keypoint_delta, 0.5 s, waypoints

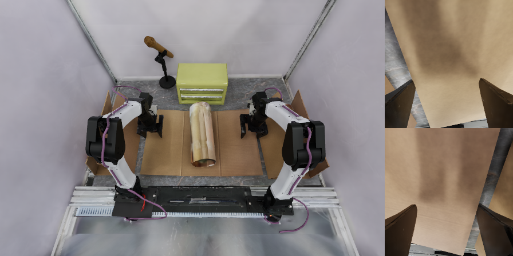R 274 812 406, -10 99 8, 99 10 -3, 77. L -237 818 420, 8 99 7, 100 -8 -2, 80. Camera 853, -3 87 49, 100 3 0

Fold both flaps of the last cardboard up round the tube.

R500450495483491503481505505 L498446497515489505526505505
